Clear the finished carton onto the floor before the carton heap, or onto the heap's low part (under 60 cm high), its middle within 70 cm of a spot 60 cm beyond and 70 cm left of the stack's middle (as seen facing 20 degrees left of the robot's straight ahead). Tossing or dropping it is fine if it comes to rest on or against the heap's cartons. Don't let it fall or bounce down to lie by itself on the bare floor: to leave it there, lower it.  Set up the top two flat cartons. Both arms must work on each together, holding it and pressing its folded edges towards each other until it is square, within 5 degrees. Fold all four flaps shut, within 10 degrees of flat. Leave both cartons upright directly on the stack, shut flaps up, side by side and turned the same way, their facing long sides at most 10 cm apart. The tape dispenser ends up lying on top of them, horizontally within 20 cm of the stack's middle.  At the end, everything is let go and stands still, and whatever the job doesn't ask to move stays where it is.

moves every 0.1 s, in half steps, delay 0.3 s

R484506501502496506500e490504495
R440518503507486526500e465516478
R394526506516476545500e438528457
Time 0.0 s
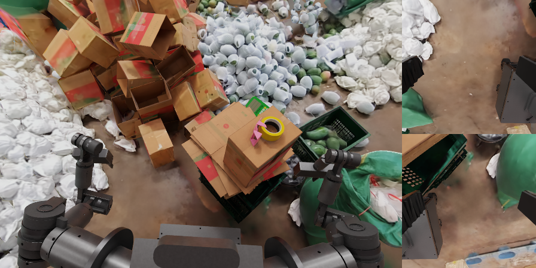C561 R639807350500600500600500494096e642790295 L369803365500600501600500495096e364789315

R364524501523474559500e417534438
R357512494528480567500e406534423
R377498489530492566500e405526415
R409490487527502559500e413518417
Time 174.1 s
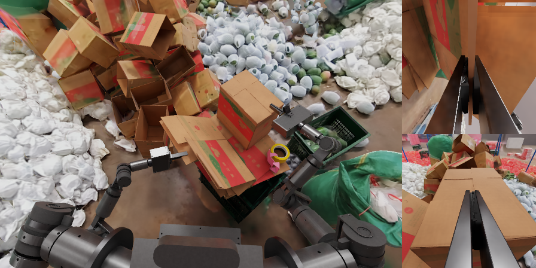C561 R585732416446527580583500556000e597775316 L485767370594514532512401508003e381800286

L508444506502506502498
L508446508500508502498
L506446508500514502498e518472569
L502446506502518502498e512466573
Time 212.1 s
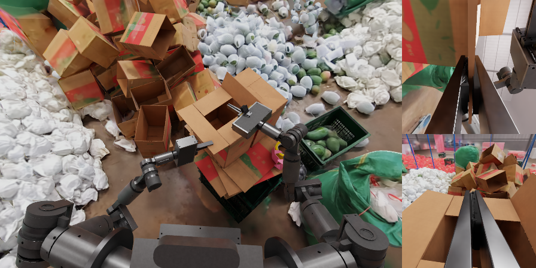C561 R536716404429518568569500572000e610775322 L514746371590516541513401510003e402791304

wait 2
R516500507e504504496
R562500527502500504500e509510489
R615502548505500510500e517518481
R651508554509504512500e523520477
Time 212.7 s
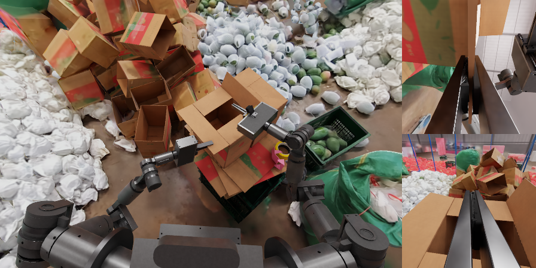C561 R540716405429517568569500572000e613776321 L514746371590516541513401510003e402791304

R663512547511506511500e525520477
R646516534511506509500e523514481
R595510521506506506500e515510487
R536504508e506502496
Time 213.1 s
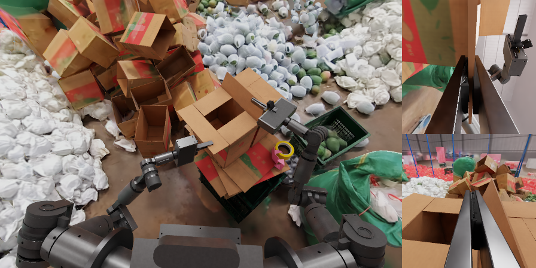C561 R568717415429507570570500571000e615778318 L514746371590516541513401510003e402791304

R506500500
hold
hold
hold
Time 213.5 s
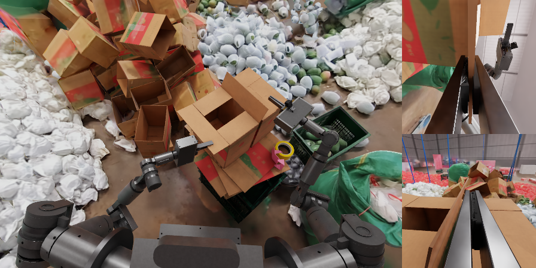C561 R580718417431504572572500569000e618780316 L514746371590516541513401510003e402791304

R496512504 L502500500500500500540
R492522506 L502498502500500500540
R492526504 L500496502500500500535
R492526504 L500496500502500500518
R492520504
R492520504 L502498500
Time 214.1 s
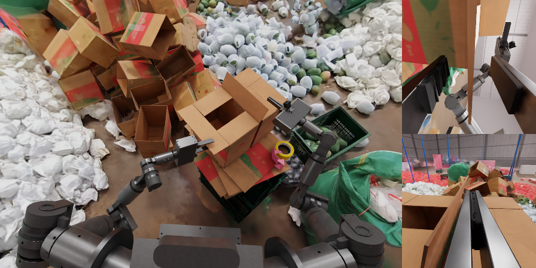C561 R579722418431504572572500569000e617781314 L515746372590516541513401510056e402791304

R490524505
R490526505 L500496500
R490526505 L500496500
R492520504
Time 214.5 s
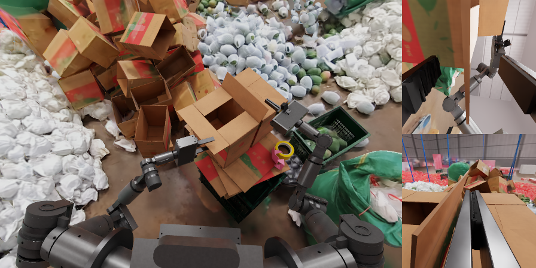C561 R577727420431504572572500569000e616783311 L515745372590516541513401510060e403791304

R492514498 L504486502
R490510493 L506476504502500502500
R489510491 L506472504
R490510493 L506472502502502502500
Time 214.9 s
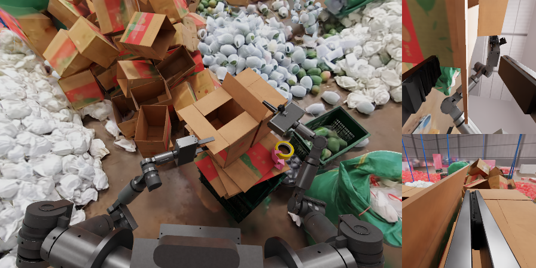C561 R576731420431504572572500569000e615785309 L515744372590516541513401510060e403790305

R488508493 L506472502504502502500
R490508493 L504476502
R485502489 L506478504500498502500
R481494485 L508476508500496504500
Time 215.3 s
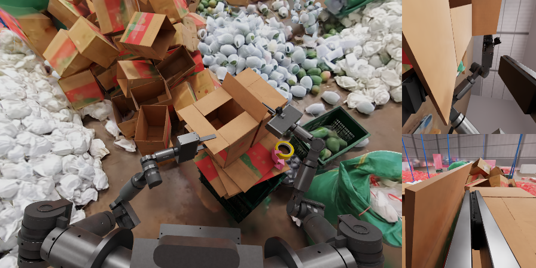C561 R573733418431504572572500569000e613786307 L516738372590517540515401507060e407787309

R479492483 L510474507
R485496489 L508480504498498502500
R487498491498500498500 L508482506e507482526
R483496489 L515480509500498502500e506478532
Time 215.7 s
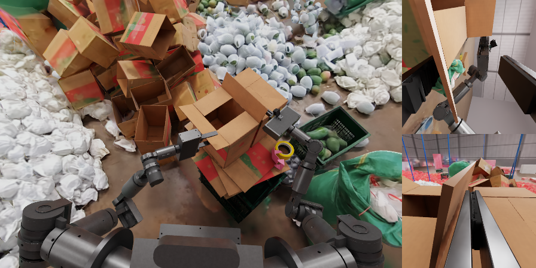C561 R570732415431504572572500569000e611787305 L518733374589518542517402507060e410783313

R483494489498500496500 L515480513500496504500
R487498491 L511484509
R490498493498500498500 L513486509500498502500
R487500491496500498500 L517486513498496502500
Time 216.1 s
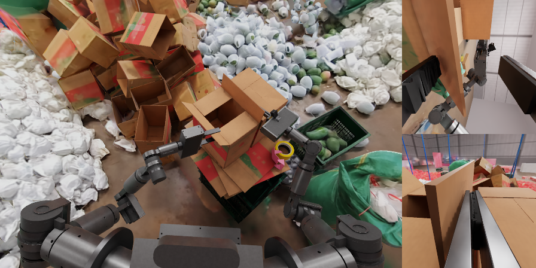C561 R566732413431507572572500569000e610787304 L520729375587521544519402509060e413779318

R487498489496500498500 L519484513e506474530
R489498491 L515488511498498502500e496476534
R490500493498500498500 L513492515
R487502491498500496500 L519492515500498502500
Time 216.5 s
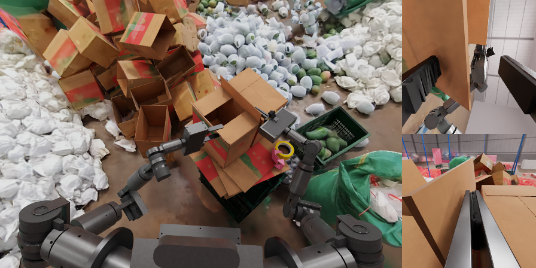C561 R564732411431510572572500569000e609787305 L524726378587522545519402511060e417775321

R485502491498500496500 L521494515500496504500
R488502493 L519492513e503476524
R489502491498498498500 L519496513498498502500e498476528
R487506491496500496500 L519500517
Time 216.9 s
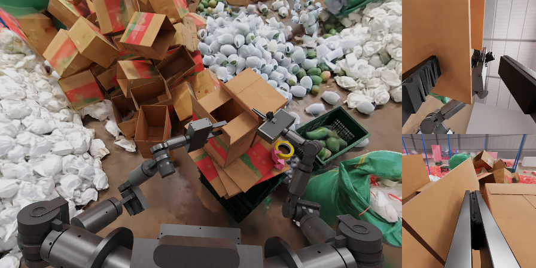C561 R562732409432512572573500569000e608787305 L527725381585525547522403512060e418770326

R487506491 L521498517498498502500
R487504491498500498500 L519500515
R490508493 L519502513500498502500e499480520
R487508491498500498500 L519508515500496504500e497478522
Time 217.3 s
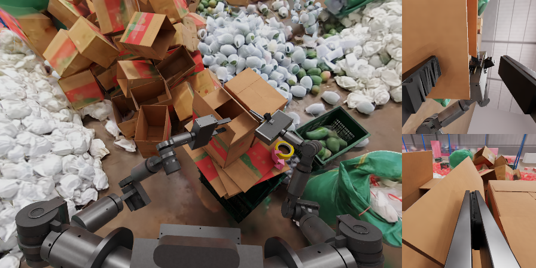C561 R559733407432515572572500569000e607787305 L532724385583527548523404514060e419765330

R487510489496498496500 L519508519498496504500
R490508493 L517506513
R492508494498500498500 L515508511500498502500
R490512493496500496500 L517514513e497484516
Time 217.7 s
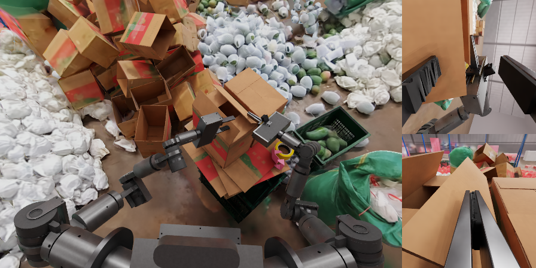C561 R556735405432518571572500569000e606787304 L536726388582529550525404515060e420762333

R487514491 L519514513498500502500e493482520
R490512493498500498500 L513512513
R492512494 L513514509498500502500
R492514492498500498500 L515520509
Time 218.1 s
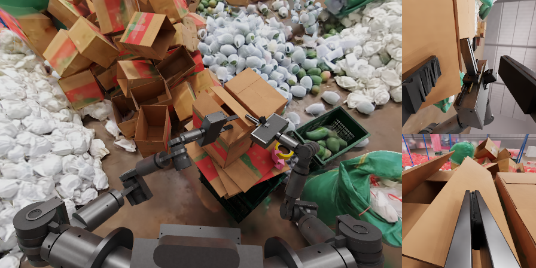C561 R554737404432521570572500569000e605787303 L540728391581531550526405516060e421760334

R492518492496500496500 L515520509500500504500
R492514494 L511518509e493486514
R494514494498500498500 L508520508498500502500e489490515
R494518494496500496500 L506526508
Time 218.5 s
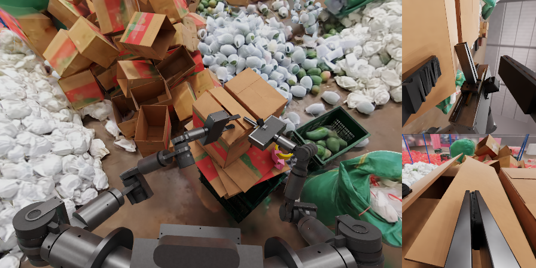C561 R553741402433524570572500569000e604788302 L543732393580533550528406517060e421758335

R494516496 L508524506498500502500
R496516496498500498500 L506524506
R498510498 L504512502
Le493492510
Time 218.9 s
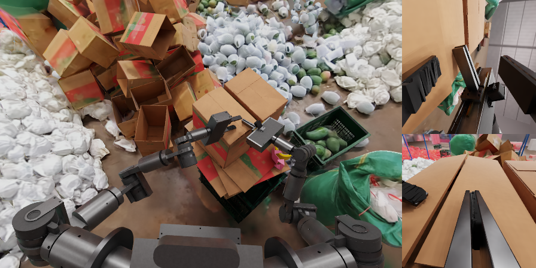C561 R551744401433526570572500569000e604789300 L544737395580535549529406519060e421757337

Le493492510
R512458491 L485458489
R525414483 L475416473
R520442493e512478543 L487444485
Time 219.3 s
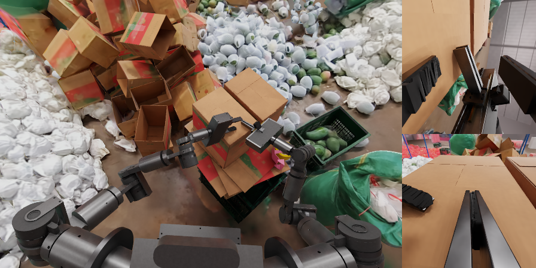C561 R551745401433527569572500569000e604788302 L545739395580535549529406519060e420756338

R506486502e513496511 L500486498
hold
hold
hold
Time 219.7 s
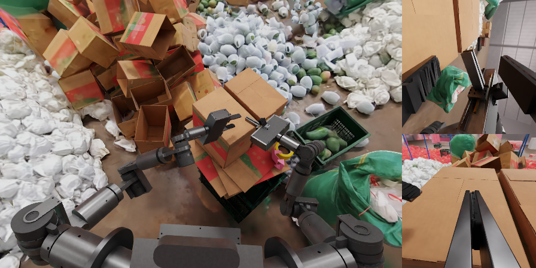C561 R554735399433527569572500569000e605785308 L542728391580535549530406519060e420753340

L483466481
L466434464
L464422460
L464422460
L464422460
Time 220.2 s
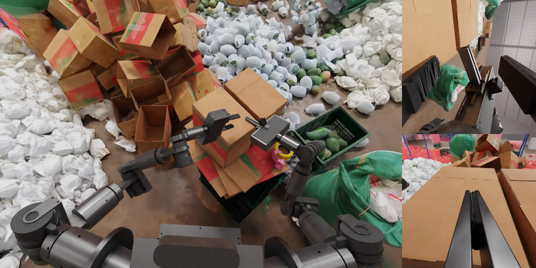C561 R554735399433527569572500569000e606785308 L538722387580535549530406519060e421750341

L464422458e500448528
L481456477e495464520
L496488498
hold
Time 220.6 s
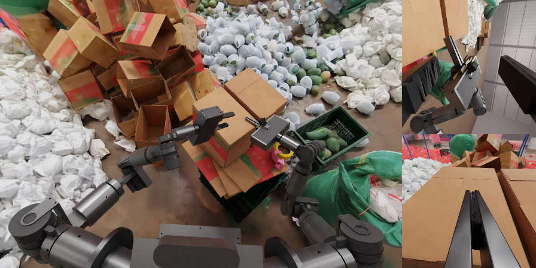C561 R554735399433527569572500569000e606785308 L530705378580535549530406519060e421744345

hold
R508504498498498498500e510498507
R528512494494490492500e537490524
R557520489491480486500e572480542
R587518479489474483500e599470549
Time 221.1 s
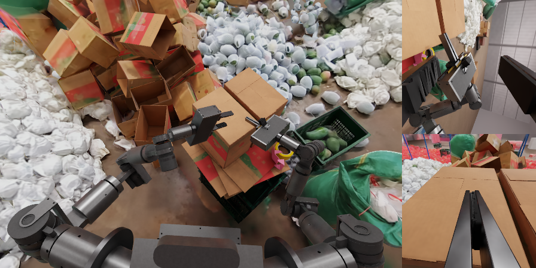C561 R556736398432530567570500571000e611783311 L529703377580535549530406519060e421741347

R610508466489472481500e613460550
R622496457491472482500e616454542
R620488451493474484500e606454530
R600484457497480488500e585462519
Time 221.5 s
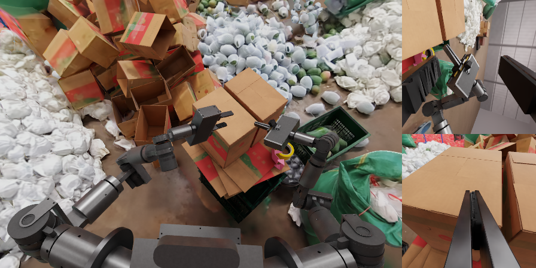C561 R572739392425543551556499583000e626778317 L529703377580535549529406519060e421741347

R563486475500488494500e553476509
R524494491e518490503
R504498500
hold
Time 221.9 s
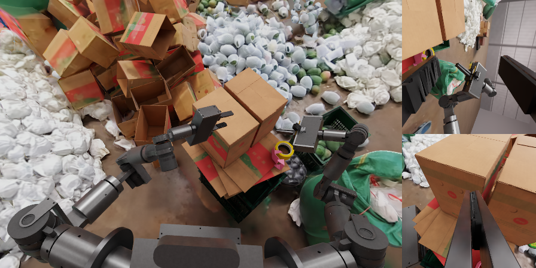C561 R592737383422551536541498591000e643771323 L529703377580535549529406519060e421741347

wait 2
R504510500e502504494
R514536503498496500500e511516479
R528570506496492498500e522528463
R544600504496492496500e531538444
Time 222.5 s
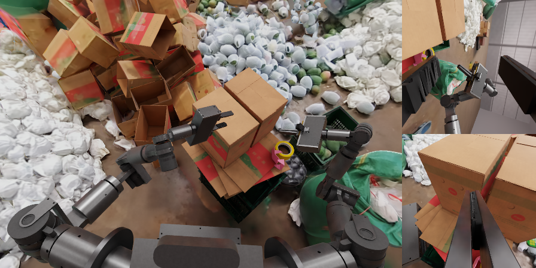C561 R593737383422551536541497591000e646772321 L529703377580535549529406519060e421741347

R556624497496492496500e538542430
R565642488494490496500e544542420
R575650478494490494500e547536415
R582650469496492494500e547530411
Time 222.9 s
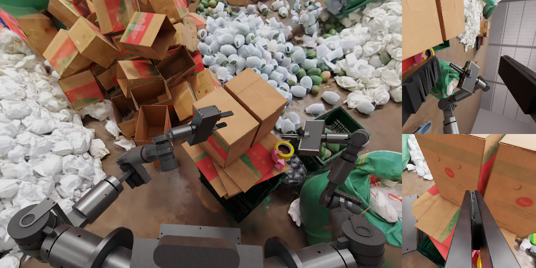C561 R602758384421553530535499594000e652778311 L529703377580535549529406519060e421741347

R584644459496494494500e545522413
R580630454498494494500e544514420
R570608454498496494500e536508432
R554580461e527504450
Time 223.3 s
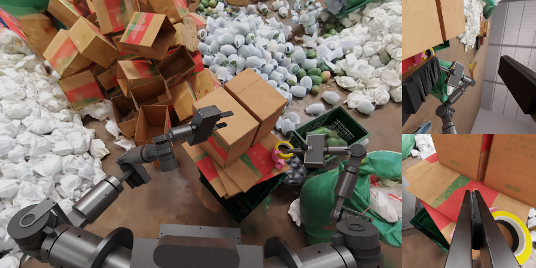C561 R619791378422558523528500596000e661784293 L529703377580535549529406519060e421741347

R531546476500498498500e516500471
R512516491e508498492
hold
hold
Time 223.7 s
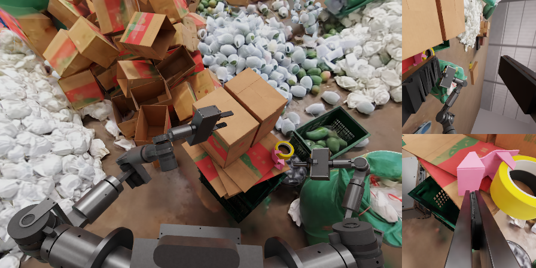C561 R631809370423560521526500597000e668786281 L529703377580535549529406519060e421741347

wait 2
R488504503500500500540
R476506505500498500540
R474506507498498500536
R476506507500498500518
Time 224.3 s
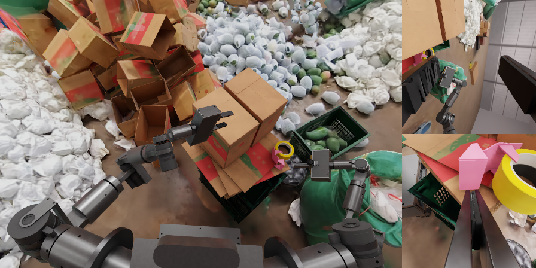C561 R630809370423560521526499597022e667786281 L529703377580535549529406519060e421741347

R478506505
R480506505
R482504505
R484504505
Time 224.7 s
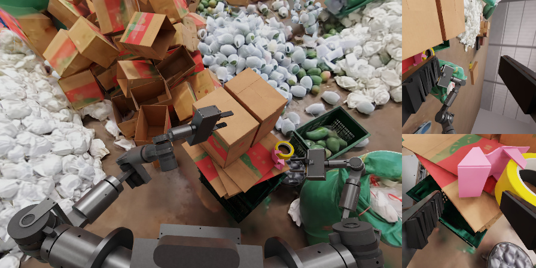C561 R625810372423560520524500597058e665787282 L529703377580535549529406519060e421741347

R486504505
R486504503
R488504503498498500500
R490504503
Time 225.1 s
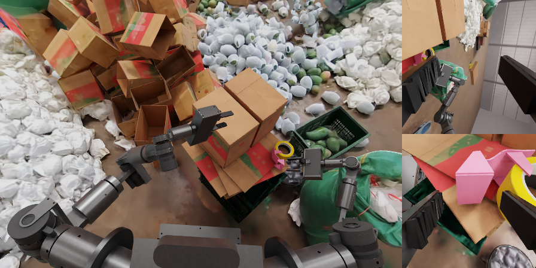C561 R622811373423560519524499597058e663788283 L529703377580535549529406519060e421741347

R490502503
R490502503
R492502502
R492502502
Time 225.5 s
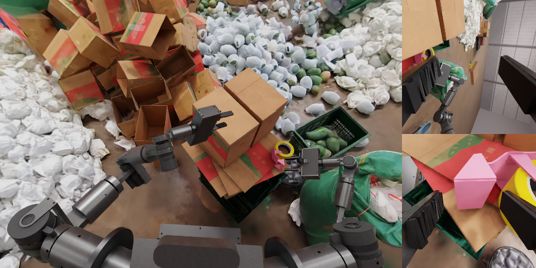C561 R619812373422560518523500597058e661788284 L529703377580535549529406519060e421741347

R494502502
R494502502
R494502500
R496500500
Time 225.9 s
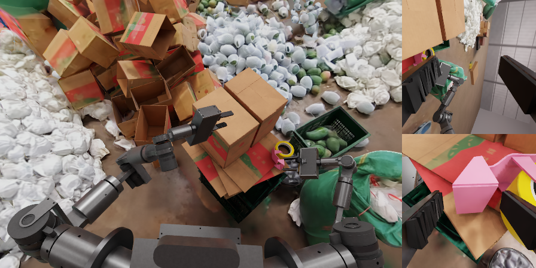C561 R618813374422560518523500597058e661789284 L529703377580535549529406519060e421741347

R496500502
R496502502
R496502500500498500500
R494502500
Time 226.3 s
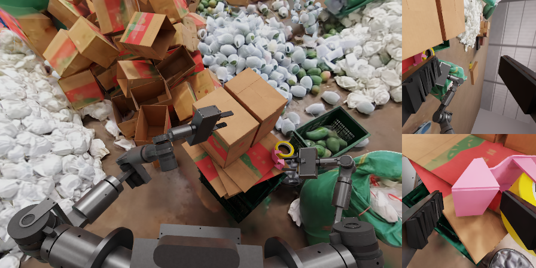C561 R617813374422560518523500597058e660789285 L529703377580535549529406519060e421741347

R494500502
R496500502
R496502500
R496502500
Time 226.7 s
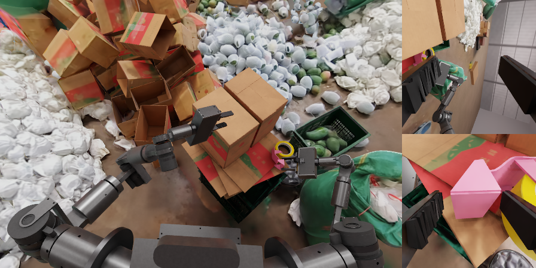C561 R616813374422560518522500598058e659789285 L529703377580535549529406519060e421741347

R496502502
hold
hold
hold
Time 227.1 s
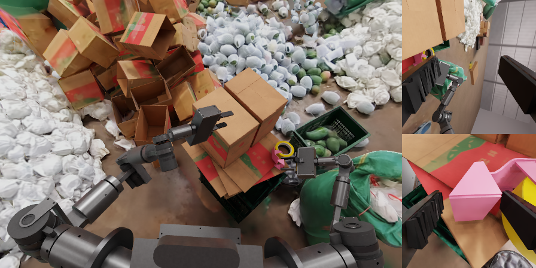C561 R615813375422560518522500598058e659789285 L529703377580535549529406519060e421741347

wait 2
R500500500500500500460
R500500500500500500460
R500500500500500500461
R500500500500500500461
R500500500500500500461
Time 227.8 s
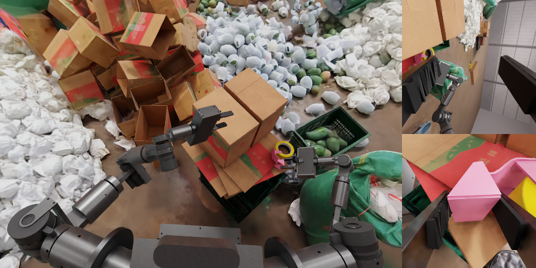C561 R615813375422560518522500597040e659789285 L529703377580535549529406519060e421741347

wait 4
R502452494
R505406490
R508396496502500502490
R504396496502500504490
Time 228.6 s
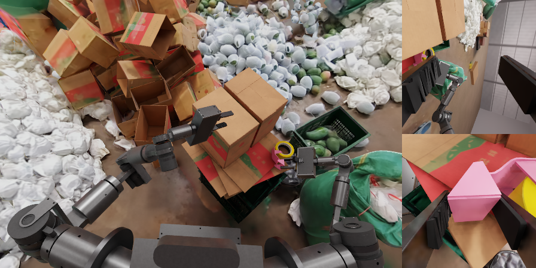C561 R615806373422560517522501598040e660788287 L529703377580535549529406519060e421741347

R504394496502500504490
R506394498502500504490
R506394498502500504490
R504394496502500504490
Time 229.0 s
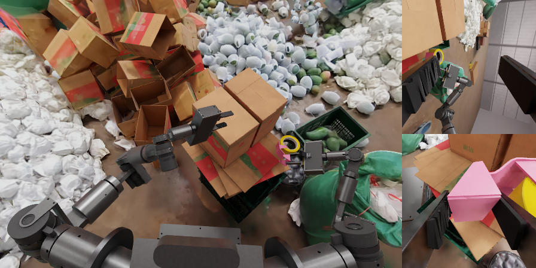C561 R615786372421558517522501598040e661784293 L529703377580535549529406519060e421741347

R502394496502502504490
R502392498502502504490
R498392502504500504490
R492394504504500504490
